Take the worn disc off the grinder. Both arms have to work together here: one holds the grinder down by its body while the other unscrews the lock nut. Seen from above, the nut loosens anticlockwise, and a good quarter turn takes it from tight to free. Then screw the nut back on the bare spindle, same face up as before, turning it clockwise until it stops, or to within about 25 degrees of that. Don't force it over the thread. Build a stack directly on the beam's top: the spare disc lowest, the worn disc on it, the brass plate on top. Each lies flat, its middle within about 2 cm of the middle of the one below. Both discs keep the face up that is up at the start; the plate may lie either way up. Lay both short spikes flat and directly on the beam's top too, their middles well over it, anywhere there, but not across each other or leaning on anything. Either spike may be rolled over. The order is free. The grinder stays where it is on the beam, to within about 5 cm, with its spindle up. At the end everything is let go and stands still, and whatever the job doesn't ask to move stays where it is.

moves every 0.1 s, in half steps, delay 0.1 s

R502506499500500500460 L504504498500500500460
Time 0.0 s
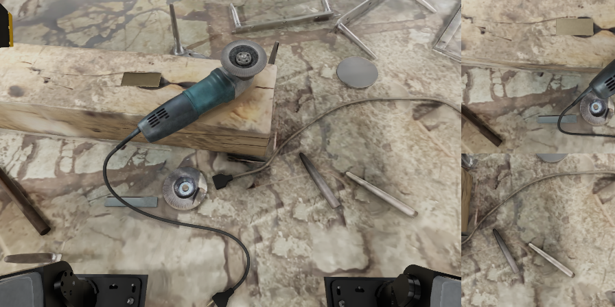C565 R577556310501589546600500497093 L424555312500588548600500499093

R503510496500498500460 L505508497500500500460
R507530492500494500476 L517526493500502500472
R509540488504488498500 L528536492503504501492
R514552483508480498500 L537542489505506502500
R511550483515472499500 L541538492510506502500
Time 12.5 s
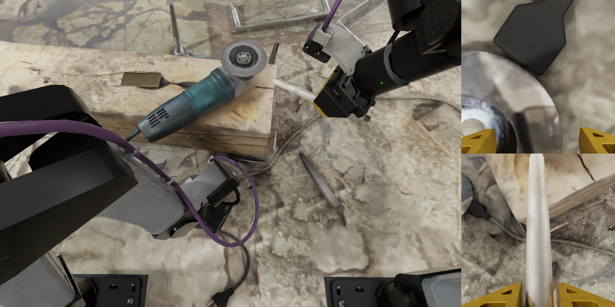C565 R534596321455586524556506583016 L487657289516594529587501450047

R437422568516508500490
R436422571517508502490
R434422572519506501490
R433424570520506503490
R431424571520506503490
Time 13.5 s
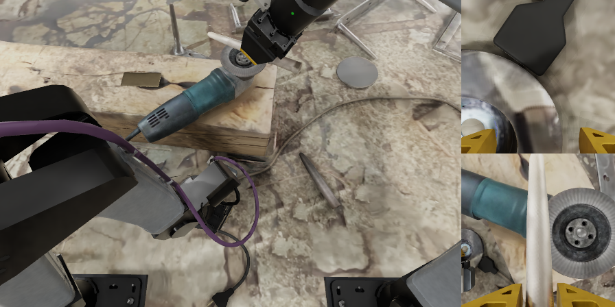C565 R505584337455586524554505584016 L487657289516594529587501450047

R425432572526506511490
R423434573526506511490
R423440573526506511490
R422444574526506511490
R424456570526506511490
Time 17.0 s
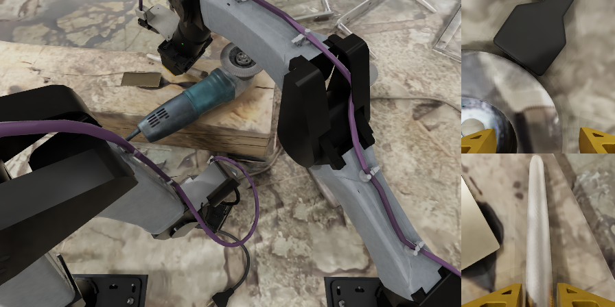C565 R466619360457587524554503584016 L487657289516594529587501450047

R492470523513502507490
R492476515510500506490
R498486508506500503490
R499490503
R502492499
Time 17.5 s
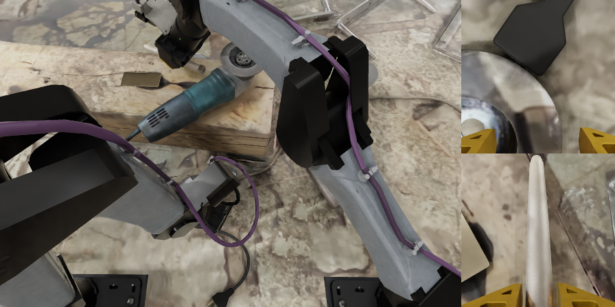C565 R465617363456585529555500584016 L487657289516594529587501450047

R502484499
R500478500
R499474503
R498474501
R498474501
R500476500
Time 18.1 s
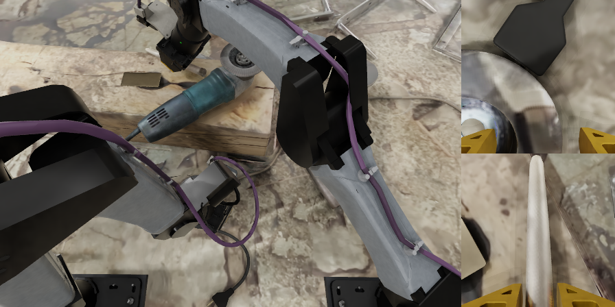C565 R465618363456585529555500584016 L487657289516594529587501450047

R500480500
R500488500
hold
R500510500
R500512500
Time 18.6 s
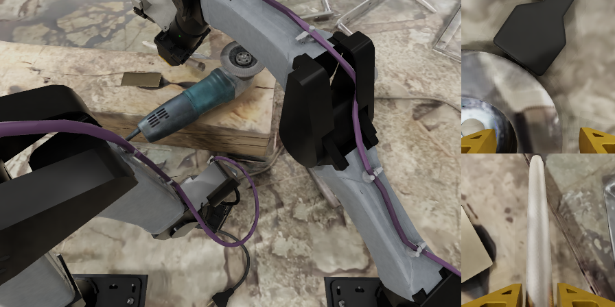C565 R465614363455584531555499584016 L487657289516594529587501450047

R500512500
R500510500
R500510500
R500510500
R500510500
R500510500
R500510500
R502512499
R501516497
R503516496
R503516496
R502518495 L500500500500500500460
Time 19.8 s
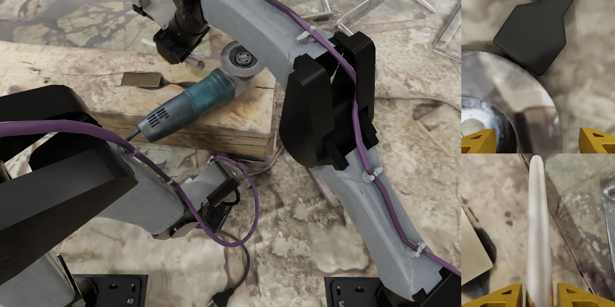C565 R465613363454583531555499584016 L487657289516594529587501450047

R502520495 L500500500500500500460
R502532490496496497490 L500500500500500500474
R501542486496494497490 L500500500500500500477
R500542487497492499490 L500500500500500500477
R494520492502492504490 L499500498498500501477
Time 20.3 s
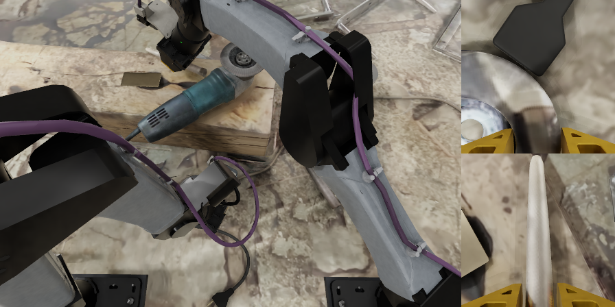C565 R466619362456585528554500584016 L487657289516594529587501450024

R491500496505492504490 L500496500
R494500494504494503490 L500494500
R494504494502494504490 L499486498
R496508493502494504490 L499478498
R495510491502494504490 L499464498
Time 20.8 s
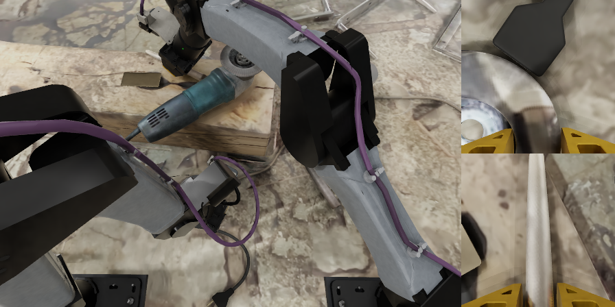C565 R465621362455585529553499584016 L487657288516595529587501450024

R495510491 L502448499
R495510491 L505434502
R495510491 L503430501
R497510490 L496430497
R497510490 L492432493
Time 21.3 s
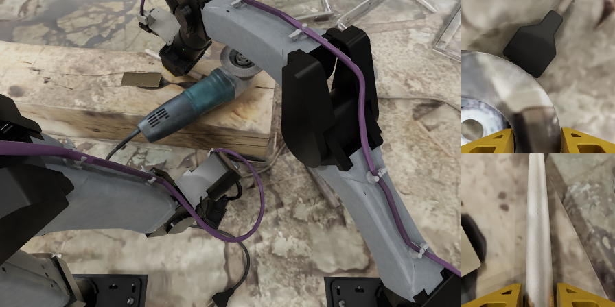C565 R465622362455584530553499585016 L488648289517594530587500450024

R497510490 L490434490
R497510490 L491432491
R497510490 L491430491
R498510492 L491428491
R498510492 L490426490
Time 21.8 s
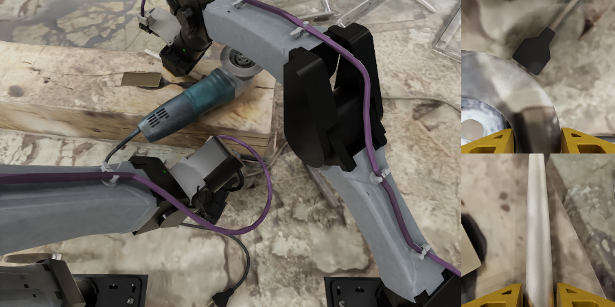C565 R465622362453583530552498585016 L488637290517594530587500450024

R498508492 L490426490
R498508492 L490422490
R498508492 L487422489
R498508492 L485418490
R498508492 L483416489
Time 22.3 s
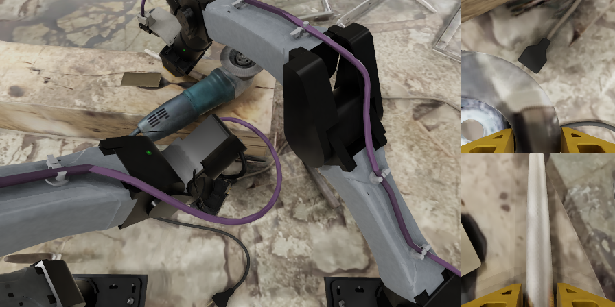C565 R465622362453583530552498585016 L489624290517594530587500450024

R498508492 L478414493
R498508492 L473412496
R499508494 L457412505
R499508494 L446414513
R501508493 L451434506
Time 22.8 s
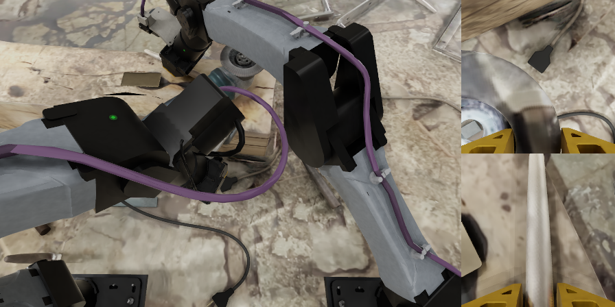C565 R465622362453583530552499586016 L487609293516594530587501451024

R501506493 L447444508496506502490
R501508493 L443450512496508500490
R501508493 L432450525497508499490
R501508493 L429450533501508497490
R502508495 L433460531501512497490
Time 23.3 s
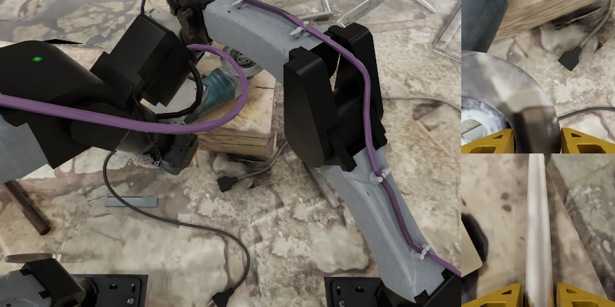C565 R465622362453583530552499586016 L475601300513595530589503454024

R502508495 L435468531500514496490
R502506495 L436474532500514496490
R501508493 L439480535500514496490
R502506495 L443488537500514496490
R502506495 L444498539498516496490
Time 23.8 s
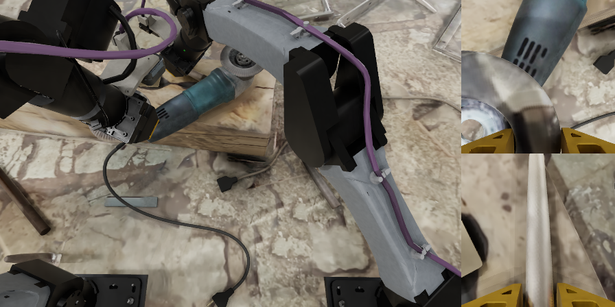C565 R465622362453583530552499586016 L459597310512594531590503456024

R502506495 L445500541499514494490
R502506495 L447498544502514495490
R500506496 L447496549503514494490
R502506495 L449496552505514493490
R502506495 L448498555507514492490
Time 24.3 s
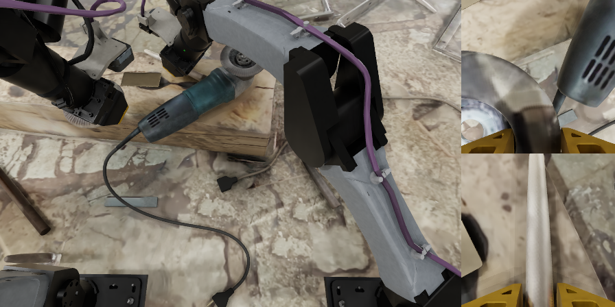C565 R465622362453583530552499586016 L445601318511596527589502455024

R500506496 L447500558508512494490
R500506496 L448500560510512493490
R500506496 L447500562512512493490
R500506496 L445500563512512493490
R500506496 L445502563512510493490
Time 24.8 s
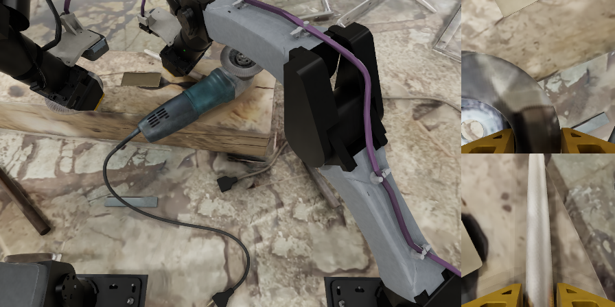C565 R465622362453583530552499586016 L431605327512596525589501454024

R500506496 L445504566512510493490
R500504496 L445506563510510493490
R499504498 L445508563510510493490
R499504498 L446508561510510493490
R499504498 L466502543510508493490
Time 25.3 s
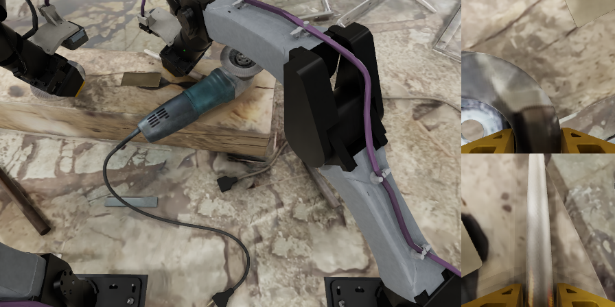C565 R465622362453583530552499586016 L418609338513596525588501453024

R499504498 L472502537510508493490
R499504498 L478500535510508493490
R499504498 L477500537510506493490
L479500529508506494490
L484498525508506494490
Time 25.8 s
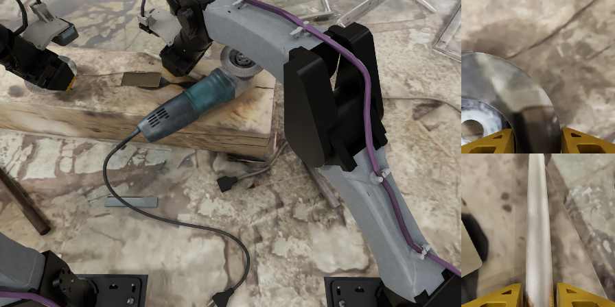C565 R465622362453583530552499586016 L410613343513596526588501452024

L488494525508506494490
L490494524507504492490
L491496521507504492490
L492496518507504492490
L496496514507504492490
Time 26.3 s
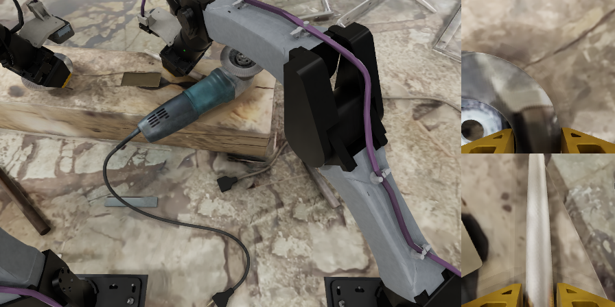C565 R465622362453583530552499586016 L407614347513595527587502451024

L496494514507504492490
L497494515507504492490
L497492515507504492490
L500492513507504492490
L503490510507502492490
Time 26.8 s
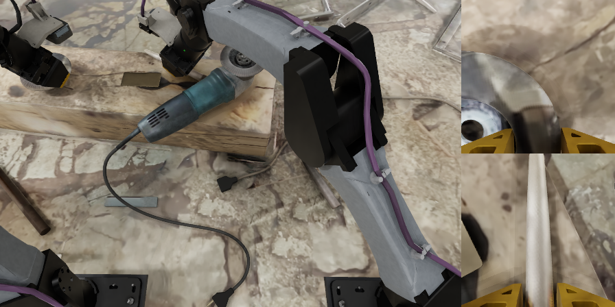C565 R465622362453583530552499586016 L405615348513595527587502451024

L505490509506502490490
L505490509506502490490
L505490509505502493490
L504492507505502493490
L504496503
hold
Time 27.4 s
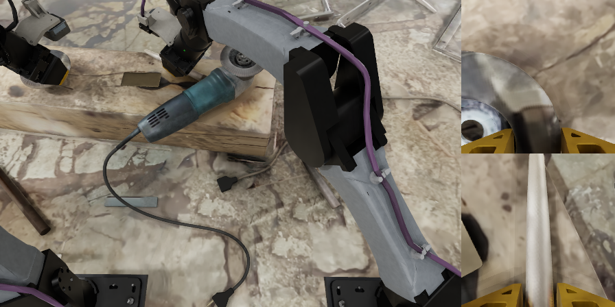C565 R465622362453583530552499586016 L406614349516594529587501450024

hold
hold
hold
hold
R499502498499500498524 L500506500
R499502498499500498524 L500512500
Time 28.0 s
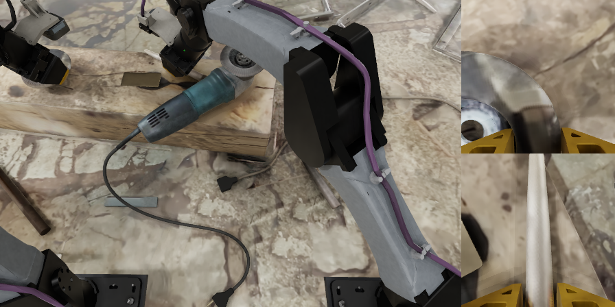C565 R465622362453583530552499586017 L406614349517594530587500450024

R502498499499500498519 L500522500
R503496501 L501530502
R508488507 L500532500
R511480512 L503536496
R513472516504506500500 L504534491
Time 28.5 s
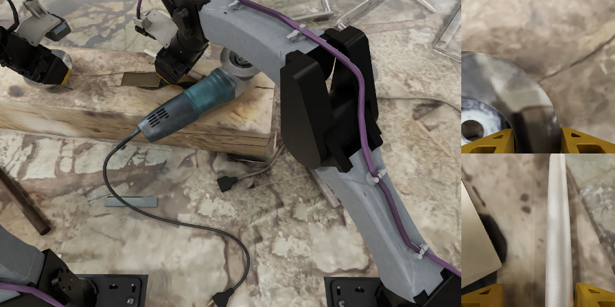C565 R463622360452584526550501587038 L405616350517594531587501450024

R513464516506506499500 L504530491
R513454516507506501500 L504524491
R513444516508506502500 L502520492
R514424522512506505500 L504518491
R514406526514506506500 L505520488
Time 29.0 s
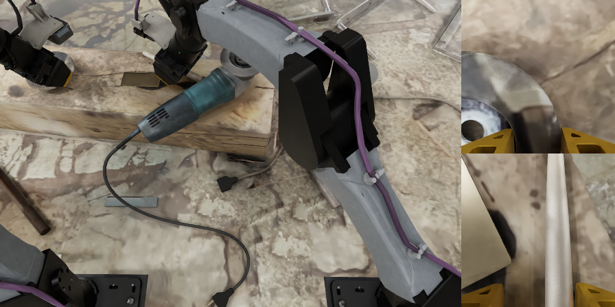C565 R463622358453585524549502587038 L405617350517594531587501450024

R522382524514514506500 L504516491
R528360531515522508500 L502508495
R544358535515538508500
R544364544518538508500
R542376552523534508500
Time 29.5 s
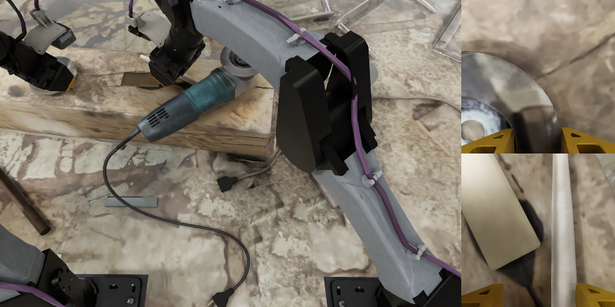C565 R463618353456588519551507586038 L406619349517594530587500450024

R554362555526542506500
R552362558529538507500
R548364560530534509500
R539366565532528510500
R539378565532524510500
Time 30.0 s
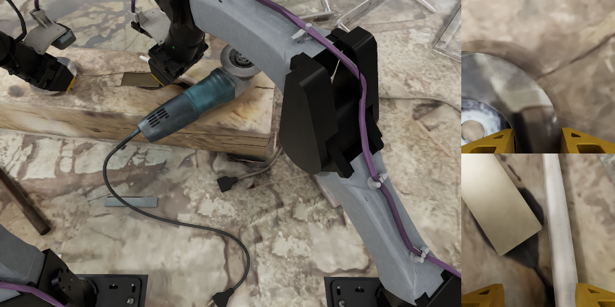C565 R465615351459589519559510580038 L406620349517594530587500450024

R549370562531538506500
R547370563532536508500
R542374557532530508500
R550378550526538506500
R559384546520550503500
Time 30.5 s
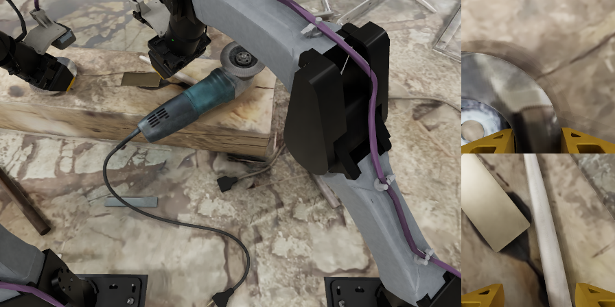C565 R467611353462589524566508575038 L406620349517594530587500450024

R567386541517560502500
R570380537517566502500
R557374542523552506500
R557370538523554506500
R557370535525556505500
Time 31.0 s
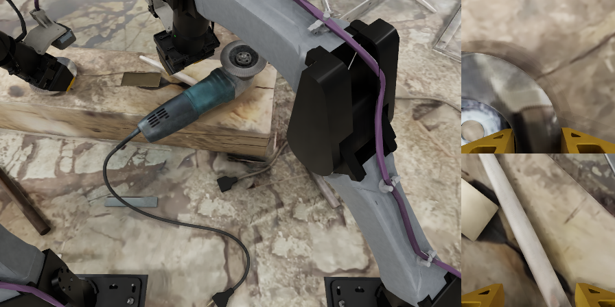C565 R473610352474593527583507556038 L406620349517594530587500450024

R561370533523562506500
R551372536526550506500
R554372537527552508500
R560376536527556508500
R568382529526562506500
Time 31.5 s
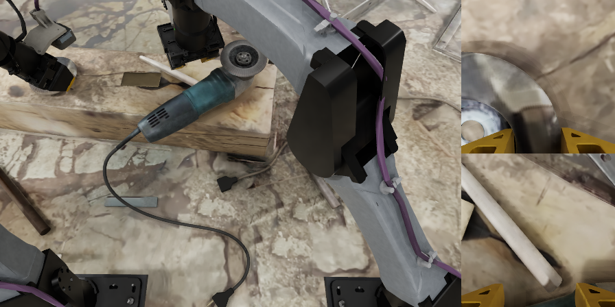C565 R478606351484594530594505534038 L406620349517594530587500450024

R571384527524566507500
R577388525523568506500
R579398521521568505500
R584404521520568503500
R586402520522570504500
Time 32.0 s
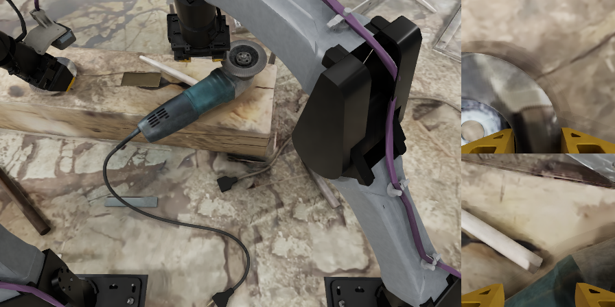C565 R484603349494595531600505504038 L406620349517594530587500450024

R588398521525568505500
R593398521524564503500
R588404521524554503500
R583412524523546501500
R582418526523540501500
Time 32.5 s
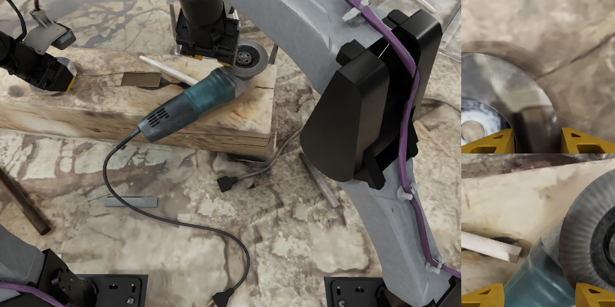C565 R490600346503595530597505476038 L406620349517594530587500450024

R577420529525534500500
R574418528525532500500
R569416531528528501500
R561414533528524501500
R561416533528522501500
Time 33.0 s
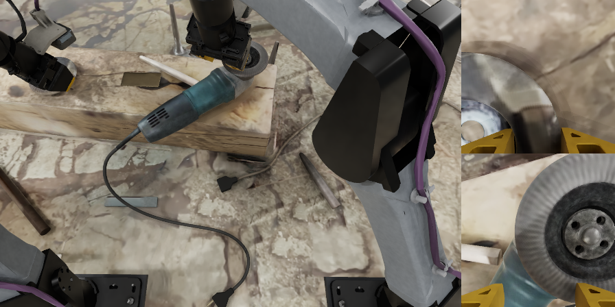C565 R495600344507596527593503464038 L406620349517594530587500450024

R560418536530522500500
R557418535530520500500
R554418537530518500500
R550416542530516502500
R547418541530516502500
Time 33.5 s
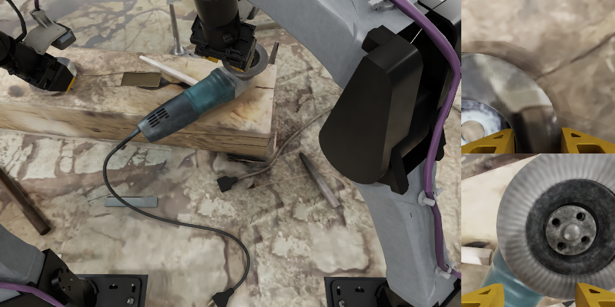C565 R496600343508596526592503461038 L406620349517594530587500450024

R547418541530514500500
R547418541530514500500
R542422536528512501500
R529436528525510500500
R513458516518504499500
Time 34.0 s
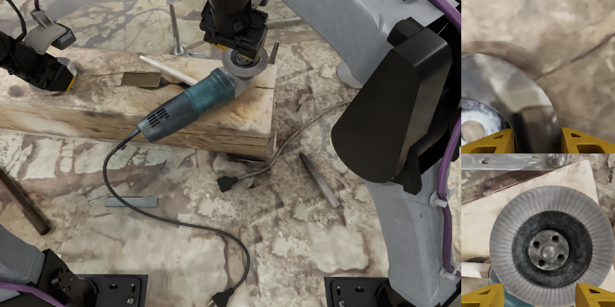C565 R502593347510594532590506457038 L406620349517594530587500450024

R502484508509502500500
R497508504
R496514500
R495514498
R497512499
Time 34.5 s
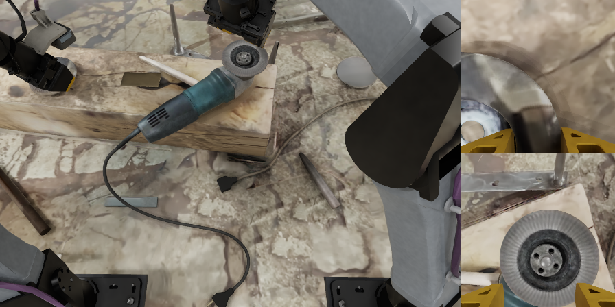C565 R503588349510592539589509455038 L406620349517594530587500450024

R497512499
R497508499
R497508499
R497508499
R497508499
R497508499
R498512501 L500500500500500500540
R501516502496498497500 L500500500500500500540
R503532505491498496500 L500496500500500500540
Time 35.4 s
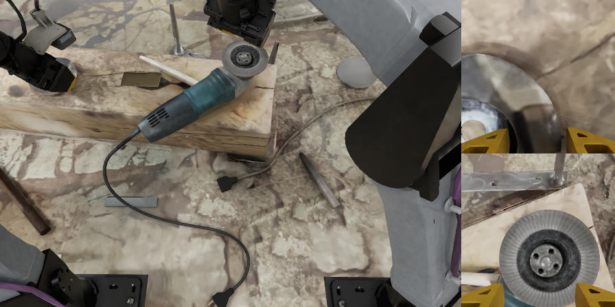C565 R503588349510592539589509455038 L406620349517594530587500450046

R506548508485496492500 L500494500500500500525
R504558507483494489500 L500486500500500500519
R505552504484494491500 L499478503500500500508
R508534498486494494500 L499468503
R507518496489494497500 L500460504
